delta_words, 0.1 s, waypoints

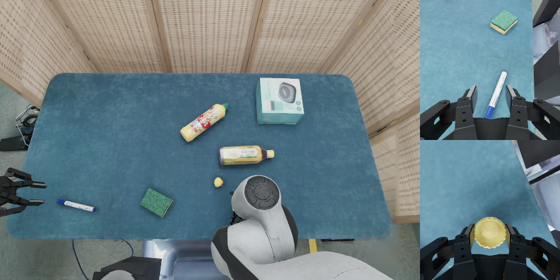R 111 788 59, 0 100 -1, -47 -1 -88, 42. L -507 706 93, 64 76 3, 18 -11 -98, 40. Camera 853, 1 93 36, 100 -1 0

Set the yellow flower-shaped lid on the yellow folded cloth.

R left 88 up 38 away 5 tipaway 0 close 40 L right 0 tipaway 0 close 1
